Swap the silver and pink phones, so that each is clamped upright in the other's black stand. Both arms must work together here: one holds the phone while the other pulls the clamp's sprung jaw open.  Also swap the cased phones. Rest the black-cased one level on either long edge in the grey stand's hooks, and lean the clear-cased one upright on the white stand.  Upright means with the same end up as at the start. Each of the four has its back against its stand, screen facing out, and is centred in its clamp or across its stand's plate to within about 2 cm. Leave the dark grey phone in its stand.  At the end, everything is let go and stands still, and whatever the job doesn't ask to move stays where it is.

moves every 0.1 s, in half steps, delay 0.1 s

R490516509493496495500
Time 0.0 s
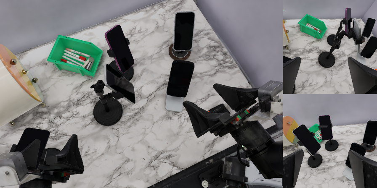C570 R534617298447498585582521553091 L449626276495513599596474509091

R479534517489494491500
R479552537481496487500
R479564548480498487500
R483566549477498488500
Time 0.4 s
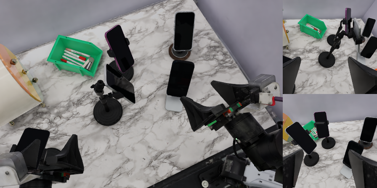C570 R534623305451507587586519547091 L449626276495513599596474509091

R485558554480498491500
R489544561483500495500
R494534569487504499500
R496520575492506499500
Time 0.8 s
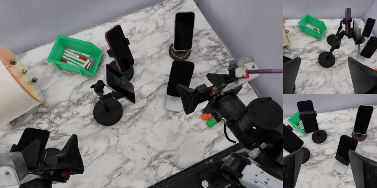C570 R534632314456520588590516541091 L449626276495513599596474509091

R498504580496508500500
R501488577500508500500
R503482578502508501500
R503474578504508500500
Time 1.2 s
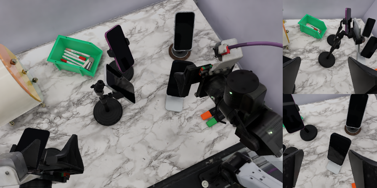C570 R535645328466537587594514531091 L449626276495513599596474509091

R506470581506510501500
R501458562510506502500
R502468564509506500500
R503474567507506499500
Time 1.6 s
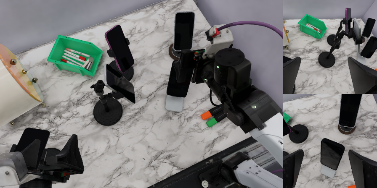C570 R536649337472543586596512525091 L449626276495513599596474509091

R507482584506510496500
R503476567507508499500
R505478568508508497500
R510474572508512497500
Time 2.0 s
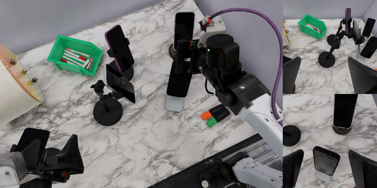C570 R537656346478551583597508521091 L449626276495513599596474509091

R515478585509514495500
R516496588501516492500
R518510582499516488500
R517498571500514489500
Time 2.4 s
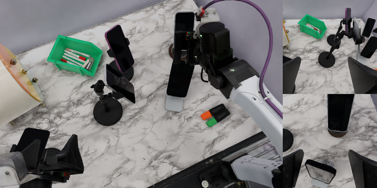C570 R538663357486557581599505514091 L449626276495513599596474509091

R519500572500514489500
R520500574499514488500
R517502580498514490500
R515506579498514490500
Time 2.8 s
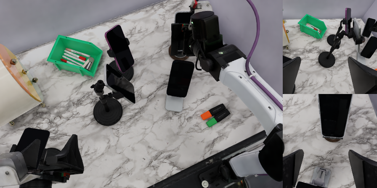C570 R539669367493563577600500509091 L449626276495513599596474509091

R515504570500512491500
R512494562503510493500
R512480547507508494500
R509470543512506499500
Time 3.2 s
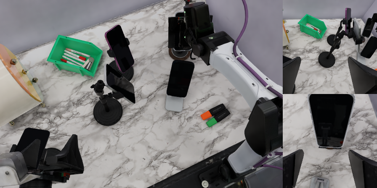C570 R539675374497567574600497506091 L449626276495513599596474509091

R506464542515504500500
R503464547519502502500
R502462545519502502500
R500462544518502504500
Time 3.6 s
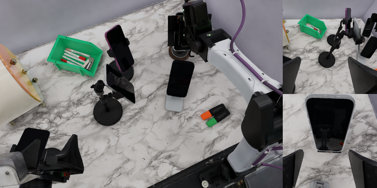C570 R540677377498567574600497506091 L449626276495513599596474509091

R501462542516502503500
R500460539516502503500
R500462530514500502500
R500462520513500501500
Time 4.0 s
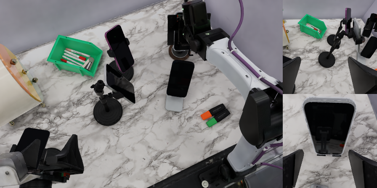C570 R540679378498567574600496505091 L449626276495513599596474509091

R500460515513502501500
R500462515512502503500
R500462515512502503500
R500462515512502503500
R500462515512502503500
R500462515512502503500
R500462515512502503500
R500462515512502503500
R501464513510502502500
R502472510508502501500
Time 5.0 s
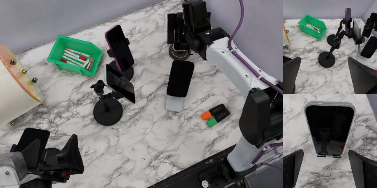C570 R539677379498566575600497505091 L449626276495513599596474509091

R505480504
R504488500
R505492498
R503494497
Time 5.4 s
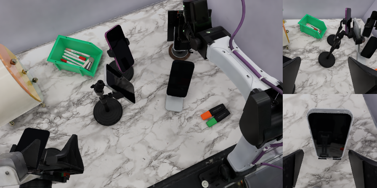C570 R539675381498564577600497505091 L449626276495513599596474509091

hold
R501504498
R501506498
R501506498
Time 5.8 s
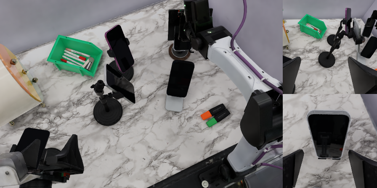C570 R540673381498563578600497504091 L449626276495513599596474509091

R501506498
R501506498
R501506498
R499506497
R499506497
R499506497
R498506499
R499506497
R505508519503502499500
R508510536504506500500
R509510543507506499500
R507518549507508499500
R505526544503506499500
R502528540
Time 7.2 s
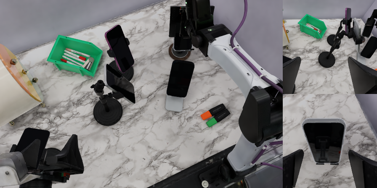C570 R541674385501561579600497501091 L449626276495513599596474509091

R502524536503504499500
R502522531
R499520526503504499500
R496520518500502500500
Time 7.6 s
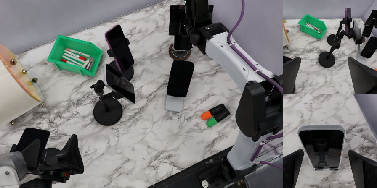C570 R542676388502561579600497500091 L449626276495513599596474509091

R496520509498500499500
R493518501496498498500
R493518501
R493518501
R495518502
R493518501
R495518502
R495518502
R497516503
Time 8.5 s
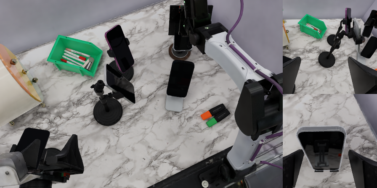C570 R542677388503561579600496500091 L449626276495513599596474509091

R497512503
R497504501
R499496502
R499494502
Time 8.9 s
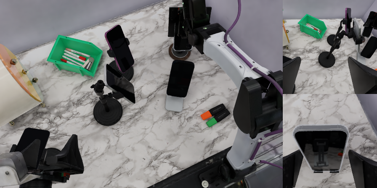C570 R542680388503563578600496500091 L449626276495513599596474509091

R499492502
R499494502
R499494502
R499494502
R499494502
R499494502
R500496500
hold
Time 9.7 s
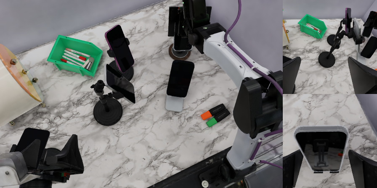C570 R542679388503562578600496500091 L449626276495513599596474509091

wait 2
R498498499499500502460
R498498499499500502460
R500500500500500500460
R499500497500500500460
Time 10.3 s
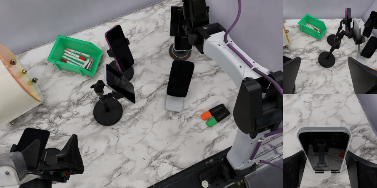C570 R541679388502562578600496500076 L449626276495513599596474509091

R499500497500500500460
R501500498500500500460
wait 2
R502460514511502505490
R506420531523504508490
R506402531525504509490
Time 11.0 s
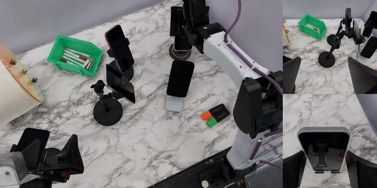C570 R541679389502562578600496500076 L449626276495513599596474509091

R506386527529504508490
R510412491515500505490
R516440454502496501490
R535426426488488497490
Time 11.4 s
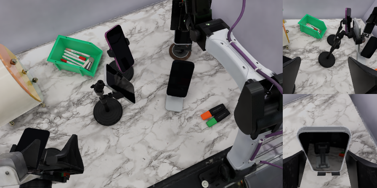C570 R541671390501558582600498500076 L449626276495513599596474509091

R554414403478480495490
R563438397473480492490
R563462401473482492490
R554486403475484493490
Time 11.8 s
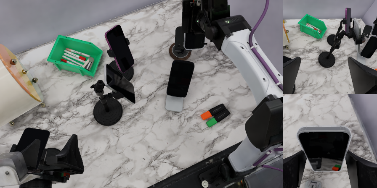C570 R550661377498566575600496506076 L449626276495513599596474509091

R535502421478486495490
R536514418478486495490
R539518412476488496490
R545518404474488495490
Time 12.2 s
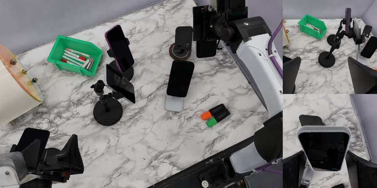C570 R555660369496572569599494511076 L449626276495513599596474509091

R538508418479490497490
R532512413479490497490
R525520408479488497490
R524530395476488496490
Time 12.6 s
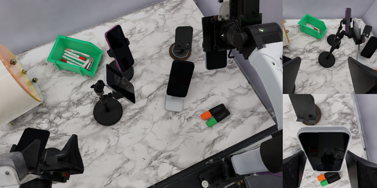C570 R562660356496578562599493515076 L449626276495513599596474509091

R521526409477490497490
R512526409477490497490
R502530407477490498490
R496540395473490497490
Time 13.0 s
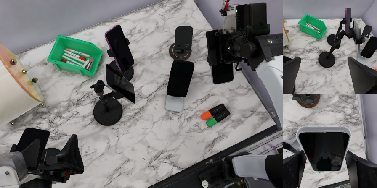C570 R565662345496583555598493519076 L449626276495513599596474509091

R493536407475490498490
R488536407475492498490
R485540406476494496490
R483550394472498494490
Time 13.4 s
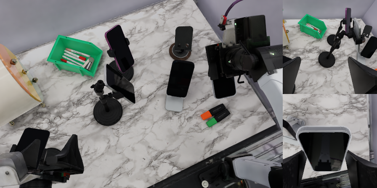C570 R564665333495588548597493523076 L449626276495513599596474509091

R489542412476500496490
R485540415476502494490
R482544418476504494490
R470552404473502492490
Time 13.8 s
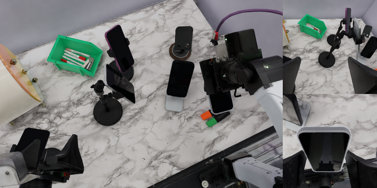C570 R560668323494591542596494526076 L449626276495513599596474509091

R480546417475504493490
R480544421476504494490
R477546424476504494490
R468552414474502491490
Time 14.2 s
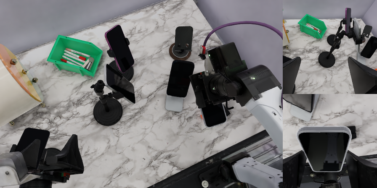C570 R554673314494594534595496530076 L449626276495513599596474509091

R474546425475502491490
R475548428474504491490
R476554430473504488490
R468564425469502486490
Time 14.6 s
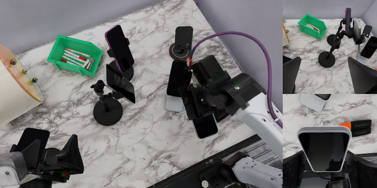C570 R547677305493596527594498534076 L449626276495513599596474509091

R476560435472502485490
R475558439473502488490
R465554441475502493490
R457556439474498495490
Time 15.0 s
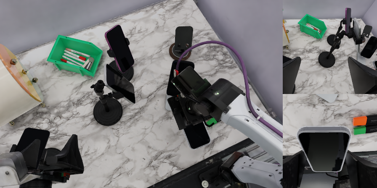C570 R540683298495598519593498537076 L449626276495513599596474509091

R454566431470494493490
R457574429466494492490
R474562440472496490490
R488570449474496491490
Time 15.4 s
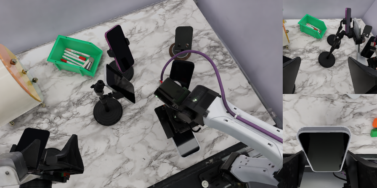C570 R531690291495599510591500542076 L449626276495513599596474509091

R497574457476498490490
R507564464480498491490
R515566467483500490490
R518560473486502492490
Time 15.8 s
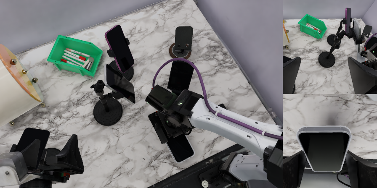C570 R528698289497600504590502545076 L449626276495513599596474509091

R519554476489502491490
R523554473488502488490
R525548474488502488490
R527544473488502488490
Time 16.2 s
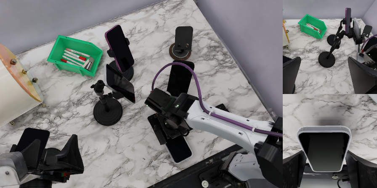C570 R528704289496600503589502545076 L449626276495513599596474509091

R531540470486502487490
R533536469486502487490
R534534467484502486490
R532522472488502488490
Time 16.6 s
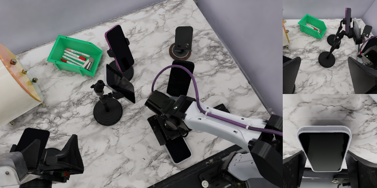C570 R528708288497600503589502545076 L449626276495513599596474509091

R527514479490502489490
R527510479490502489490
R526510476490502489490
R526510476490502489490
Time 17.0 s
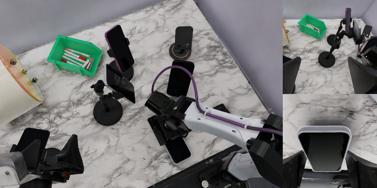C570 R528709288497600503590502545076 L449626276495513599596474509091

R526510476490502489490
R526510476490502489490
R526510476490502489490
R526510476490502489490
R523510477490502489490
R521508481491500490490
R515504487494500493490
R507500494
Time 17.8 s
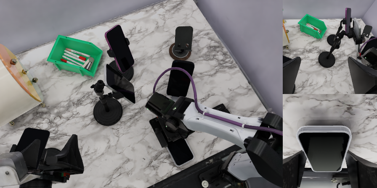C570 R531710286501600500590499544076 L449626276495513599596474509091

hold
hold
hold
hold
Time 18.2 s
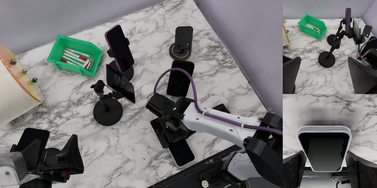C570 R532710286502600499590499544076 L449626276495513599596474509091

R499500502
R501504503
R501504503500500500514
R500504500500500500514
R499502502502500501514
hold
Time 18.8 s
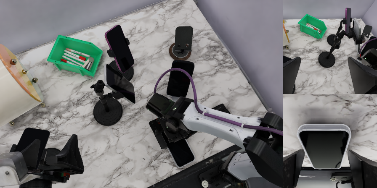C570 R532710286502600499590499544089 L449626276495513599596474509091

hold
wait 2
R494510504497500497500
R490516507494500493500
R494518504490500487500
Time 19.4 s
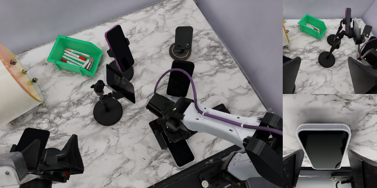C570 R532711285504600498590498544089 L449626276495513599596474509091

R494510504489500486500
R497490507495500491500
R495472511499500497500
R491458516
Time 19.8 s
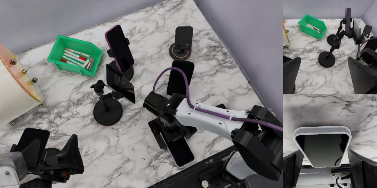C570 R533711285509599492590495544089 L449626276495513599596474509091

R487444520505500502500
R481438529517504505500
R485436535528508506500
R491428546538514508500
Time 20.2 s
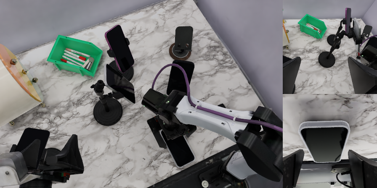C570 R531706286509599493590495543089 L449626276495513599596474509091

R493422560547518508500
R496416575552522510500
R500414585557524510500
R500434570545520507500
